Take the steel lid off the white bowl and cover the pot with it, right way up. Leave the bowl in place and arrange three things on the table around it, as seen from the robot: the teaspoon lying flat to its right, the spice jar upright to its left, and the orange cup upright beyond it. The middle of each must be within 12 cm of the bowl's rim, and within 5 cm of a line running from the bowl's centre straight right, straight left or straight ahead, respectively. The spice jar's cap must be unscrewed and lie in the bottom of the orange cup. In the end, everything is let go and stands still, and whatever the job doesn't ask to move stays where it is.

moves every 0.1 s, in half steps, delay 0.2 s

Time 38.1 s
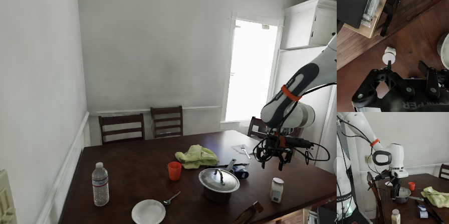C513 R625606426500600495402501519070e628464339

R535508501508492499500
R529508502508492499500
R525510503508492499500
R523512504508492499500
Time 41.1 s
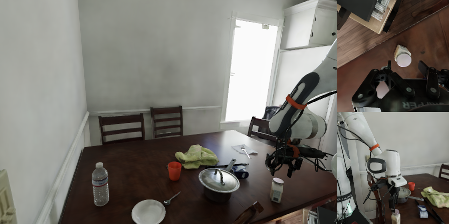C513 R636617425501600500401500514070e627465348

R497534508
R497522510
R497512510
R498506511
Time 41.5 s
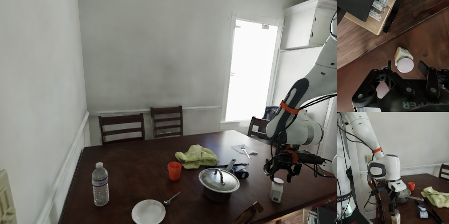C513 R636621425501600500401501514070e625466353

R496502512
R496502512501500502460
R496502512501500502460
R498502511501500502460
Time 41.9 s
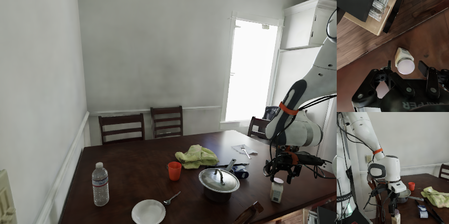C513 R635622425500600500401500514061e625466354

R501502508500500500460
R503502503500502500460
R504502500498502501460
R503502497498502501460
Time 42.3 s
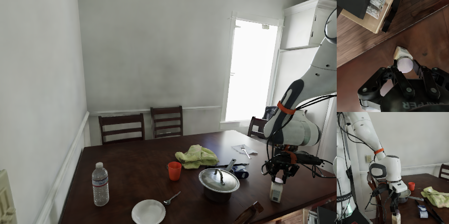C513 R635622426500600501401500514044e624467355

R503502497497500499460
R500502496
R500502496
R500502496
